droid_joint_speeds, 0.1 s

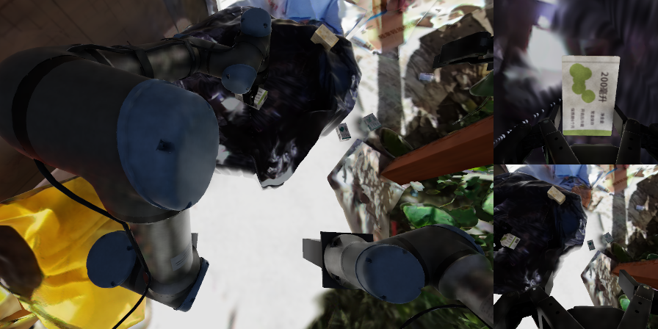R joints -72 -55 -112 -77 82 16, 375 -364 845, 45 -1 -89, -1 -100 0, 88. L joints -106 -120 -100 -50 89 -81, 551 -2 459, 0 -2 -100, 90 -44 1, 70. Camera 76 -2 1183, 28 3 -96, 5 -100 -2

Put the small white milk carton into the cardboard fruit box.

[0.00, 0.00, 0.00, 0.00, 0.00, 0.00, 0.00, 0.00, -0.01, 0.00, 0.01, 0.00, 0.00, 0.23]
